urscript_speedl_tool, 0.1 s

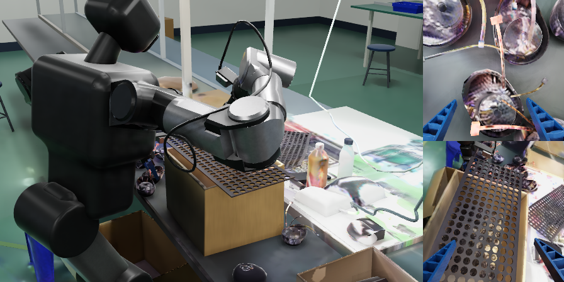R 65 477 1309, -24 71 66, 73 -31 60, 100. L -223 805 1652, 33 93 17, 46 0 -89, 89. Camera 844, 0 38 92, 100 0 0

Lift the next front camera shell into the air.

speedl(in_tool([0.000, 0.000, 0.000, 0.00, 0.00, 0.00]), a=5) # right
rq_move(0) # right
speedl(in_tool([-0.005, 0.004, 0.013, 0.00, 0.00, 0.00]), a=5) # left
rq_move(129) # left
